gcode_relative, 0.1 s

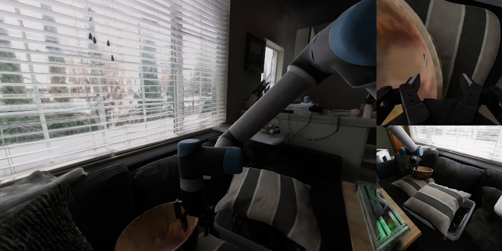R 508 379 277, -10 3 -99, -93 -35 9, 64. Camera 237 704 726, 66 -72 -21, -74 -67 -2

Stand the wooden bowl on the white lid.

G91 G1 X-0.2 Y-0.6 Z-0.9
